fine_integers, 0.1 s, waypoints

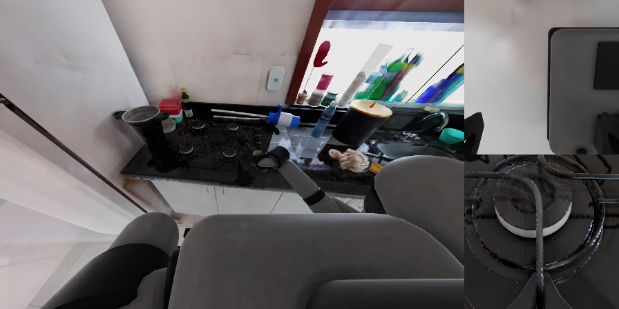R 506 6 40, 58 46 -67, 63 -77 1, 4. L 164 265 -324, 18 1 -98, 0 -100 -1, 89. Base. Camera 60 61 527, 70 -2 -72, -1 -100 2
50587,595,4002,-24979,-9014,-11154,414,16437,26476,-32369,-31202,33,-2788,8900,0,0,0

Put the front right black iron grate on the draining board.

50528,666,4015,-25073,-8915,-11076,0,16405,26484,-32357,-31247,25,-2733,8885,-31,17,0
